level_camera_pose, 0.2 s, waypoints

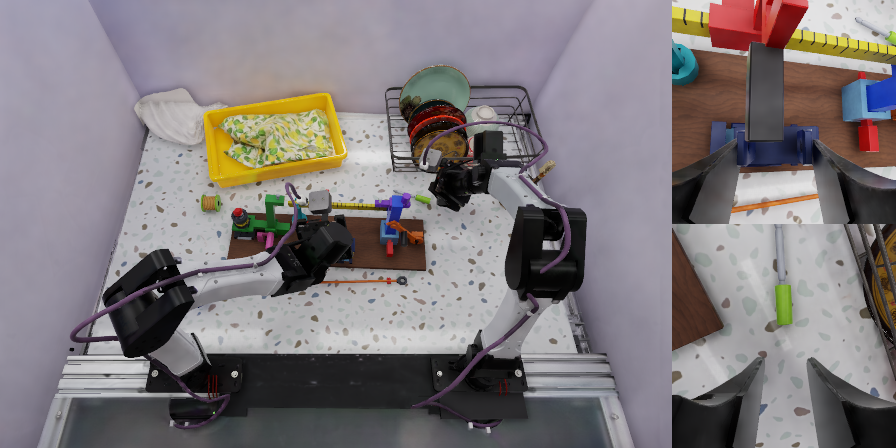R 272 895 582, -47 78 40, 42 -20 88, 34. L -3 866 443, 17 54 82, 96 -27 -2, 56. Camera 966, 0 87 49, 100 -1 0
R568724396453578540542480588034 L499716361517554582596473498056

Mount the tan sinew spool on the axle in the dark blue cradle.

R566727397449577538536479591035 L498720361517557581597475497041
